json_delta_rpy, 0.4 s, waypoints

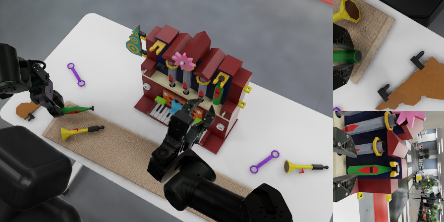R 537 -145 261, 97 -3 -25, -5 -100 -6, 33. L 379 328 40, 13 -21 -97, 80 60 -3, 24. Camera 5 -327 1204, 42 25 -87, 51 -86 0

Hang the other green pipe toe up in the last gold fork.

{"right": {"position": {"x": -92.2, "y": 78.3, "z": -10.8}, "rotation": {"roll": 16.8, "pitch": -8.6, "yaw": -2.6}, "grip": 0.35}, "left": {"position": {"x": 14.2, "y": -83.1, "z": 76.7}, "rotation": {"roll": -14.2, "pitch": -7.6, "yaw": -8.7}, "grip": 0.13}}
